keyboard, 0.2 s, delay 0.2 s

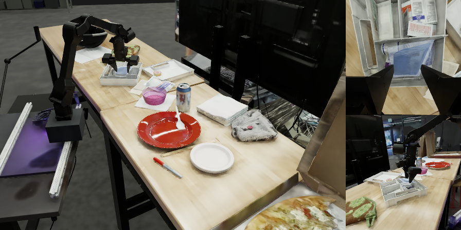R -271 655 1468, -1 98 20, 99 3 -11, 55. Camera 718, 0 54 84, 100 0 0

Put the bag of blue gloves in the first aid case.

> f9 w1 x4
